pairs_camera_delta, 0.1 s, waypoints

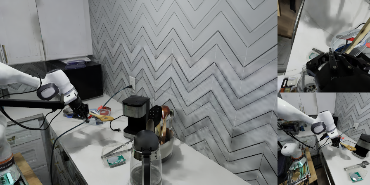R -307 167 1249, 42 82 39, 38 -55 74, 6. Camera 769, -1 -94 -35

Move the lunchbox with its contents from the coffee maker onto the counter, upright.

position x=+0 y=+47 z=+17 rotation rx=-0.3 ry=+0.7 rz=+1.5 grip=-6
